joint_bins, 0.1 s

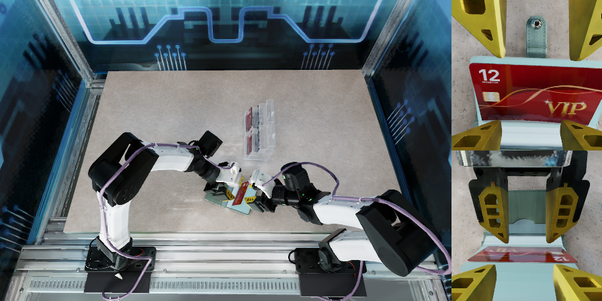R joints 32 74 12 23 -30 -23, 195 -79 55, 29 79 -54, 94 -34 1, 41. L joints -40 112 58 -15 44 59, 218 -27 23, -25 -69 -68, -95 32 3, 44. Camera -169 -12 933, 51 1 -86, 1 -100 -1

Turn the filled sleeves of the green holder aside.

130 130 129 130 129 129 116 128 128 128 128 128 128 120
